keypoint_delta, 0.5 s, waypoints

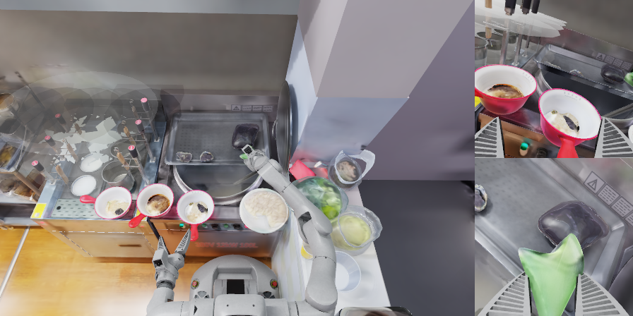R 96 1246 883, -13 72 68, 73 -40 55, 59. L -244 1226 443, -2 38 93, 95 -29 14, 119. Camera 1429, 2 82 57, 100 -2 0

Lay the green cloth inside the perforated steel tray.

R504511525507493514505495502
